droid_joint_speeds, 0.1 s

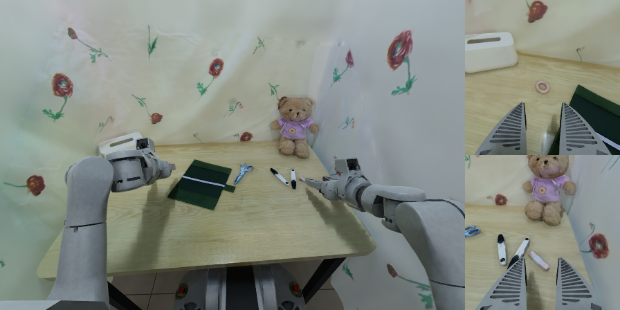R joints -90 -13 14 -139 12 -67 11, 380 -299 52, 80 7 -60, 9 -100 0, 62. L joints 71 7 -10 -130 -55 79 49, 431 291 71, 72 11 -68, 21 -98 6, 69. Base. Camera -112 24 578, 78 -1 -63, -1 -100 -1

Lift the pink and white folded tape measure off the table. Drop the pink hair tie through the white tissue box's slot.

[-0.01, 0.00, 0.00, 0.00, 0.00, 0.01, 0.00, 0.48, -0.29, 0.07, 0.09, 0.40, -0.13, 0.00, 0.19, 0.43, 0.000, 0.000, 0.00]
